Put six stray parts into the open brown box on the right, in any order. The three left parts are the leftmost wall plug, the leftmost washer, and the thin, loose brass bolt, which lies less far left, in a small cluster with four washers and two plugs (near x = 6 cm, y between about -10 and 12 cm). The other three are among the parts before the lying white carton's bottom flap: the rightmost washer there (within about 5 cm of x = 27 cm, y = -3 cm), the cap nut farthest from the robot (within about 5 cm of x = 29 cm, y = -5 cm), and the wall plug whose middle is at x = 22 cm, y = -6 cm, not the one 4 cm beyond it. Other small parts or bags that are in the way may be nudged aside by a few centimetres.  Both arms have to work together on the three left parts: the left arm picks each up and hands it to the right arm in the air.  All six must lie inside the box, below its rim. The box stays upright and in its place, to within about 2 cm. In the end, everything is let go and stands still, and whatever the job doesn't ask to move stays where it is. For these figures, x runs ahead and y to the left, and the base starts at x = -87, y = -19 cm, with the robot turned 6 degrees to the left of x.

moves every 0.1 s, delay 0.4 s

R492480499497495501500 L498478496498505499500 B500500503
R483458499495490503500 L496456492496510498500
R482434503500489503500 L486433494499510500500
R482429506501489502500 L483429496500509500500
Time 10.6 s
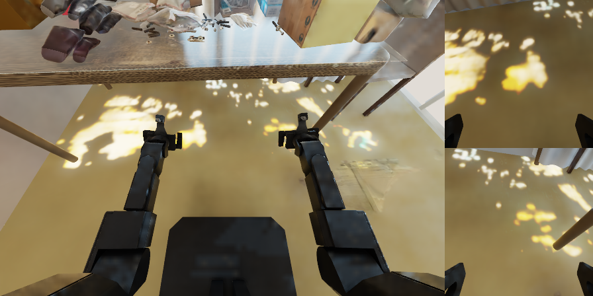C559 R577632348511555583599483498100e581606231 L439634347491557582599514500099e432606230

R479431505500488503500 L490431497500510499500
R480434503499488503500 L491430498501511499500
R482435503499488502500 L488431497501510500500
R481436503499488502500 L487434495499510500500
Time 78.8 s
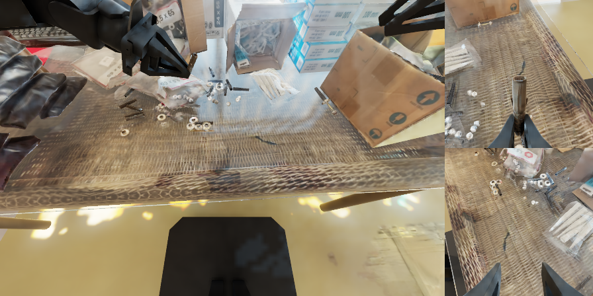C560 R554524316429567521533505594036e640492249 L484545320587548485482501402008e390496284

R470502489503494507500 L536486484498502487493
R470502488502494506500 L535486482497502487492
R470501488503494506500 L535487482497502487493
R470501488503494507500 L536486483497502487493
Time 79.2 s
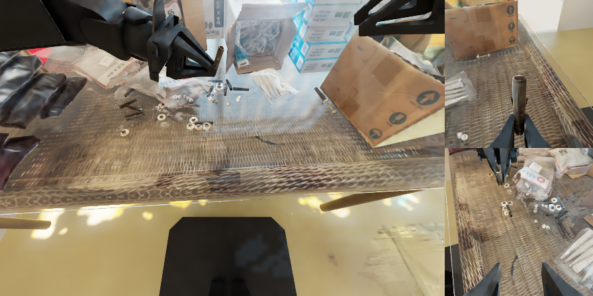C560 R544523313422559521528504596036e639493252 L496541317593533484482501402008e392501287

R472502488503494506500e494507519 L534487483498502488493e515522515
R482503491502495503500e496507513 L520491487499503493493e509517509
R483506495500497501500 L507494491499502497493
R482508501 L501495499
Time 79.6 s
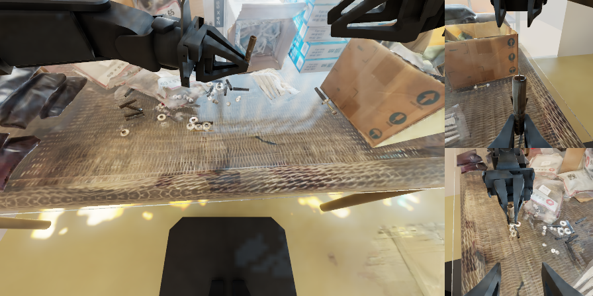C560 R532521311414546519523501597036e637493258 L511536313598512484484500401008e397507293

R480511497 L500494498
R484510496 L500495498
R488509498 L500495498
R489508498 L500496499
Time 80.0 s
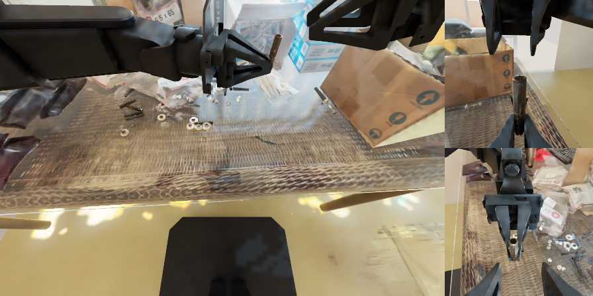C560 R526522310411542518520500598036e635494262 L518535309598504483483499402008e400513297

R490508497 L500497500
R491507497 L500497500
R491508497
R490508498
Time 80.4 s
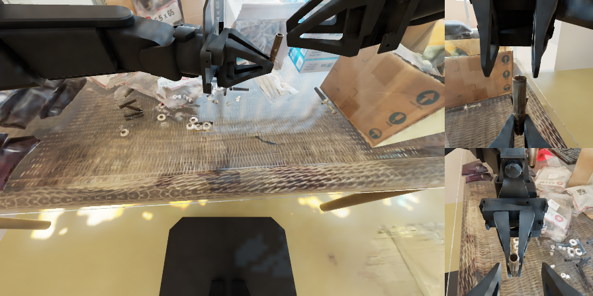C560 R520524310411542518519500598036e632493269 L518534309598504483483499402008e400513297

R493507497
R496506496
R498505497
R498504497
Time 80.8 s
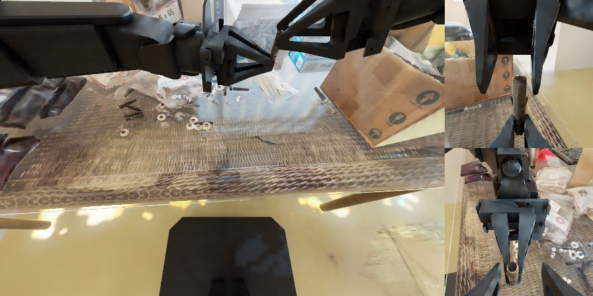C560 R517525311411542518519499598036e630493271 L518533309598504482482500402008e400512297

R498505497
R498504497
R499503498
hold
hold
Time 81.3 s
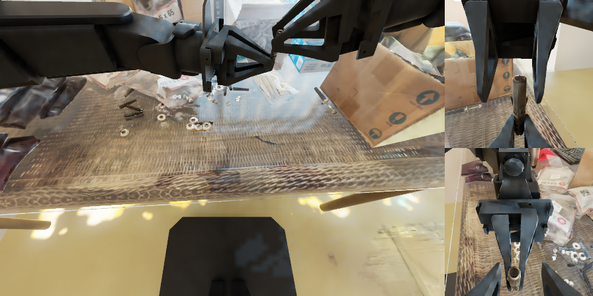C560 R516526311411542517519500598036e629493273 L518533309598503482482500402008e400512297

hold
R500501499500500500465
R500501497500500500465
R500501498500500500480
R501500500500500500493
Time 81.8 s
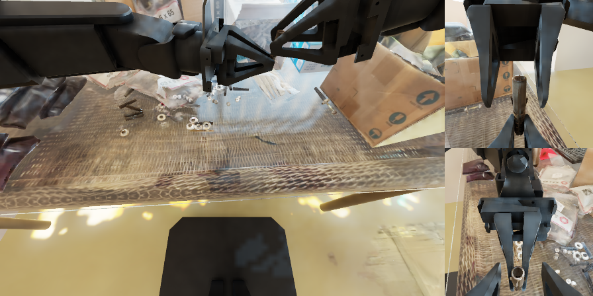C560 R516527310411542516518500598036e629493273 L518533309598503482482500402008e400512297

R501500500500500500493
R501500500500501500493
hold
hold
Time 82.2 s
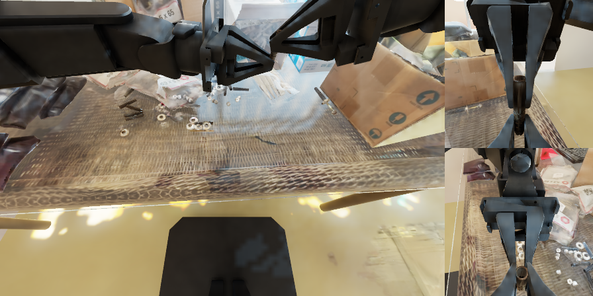C560 R515527309411542516518500598009e629493273 L518533309598504483483500402008e400512297

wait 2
L500501500500501500535
L500500500500500500535
L500501502500499500527
R500499502 L500501500500500500508
hold
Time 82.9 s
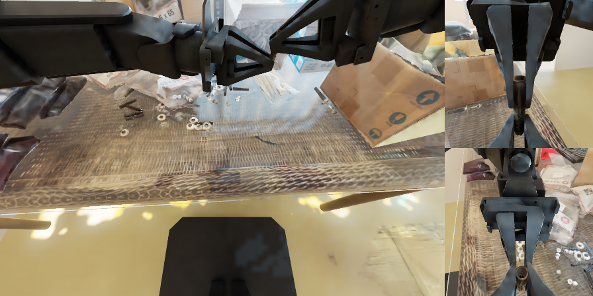C560 R515527309411542516518500598009e629493273 L518533309598504482482500402008e400512297

hold
hold
R512496501 L485501502501500501500
R523493500499501498493 L470502505501501503500
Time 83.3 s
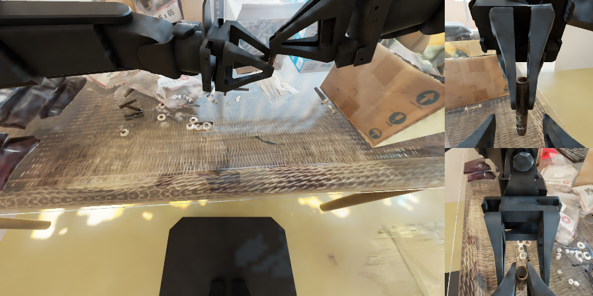C560 R515527309411542516518500598009e629493272 L518533309598504482482500402041e400512296

R533490505499504498493 L460502512502498504500
R520489507501503499493 L475502515502496503500
R522494509499504497493 L479507510502498507500
R530496508497504493493 L476511504503501513500
R531494511499506495493 L476509508504499512500
R533494514499506495493e510507480 L475508510504497511500e488493486
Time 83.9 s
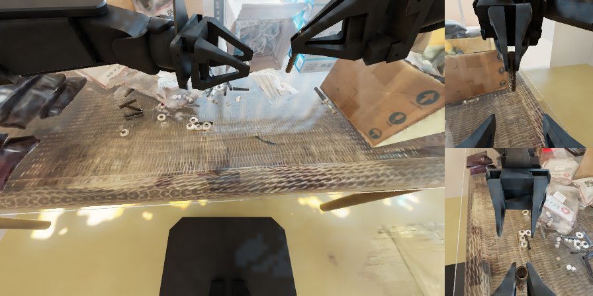C560 R523526308412546515518501598009e633494266 L508532309598506480480501402041e394510291

R534498511496505492493 L474512506503499513500e489494487
R530493513499506496493 L477506506502499510500
R531495513499505495493 L477505509504498511500
R535495511498505492493 L474510506504500513500
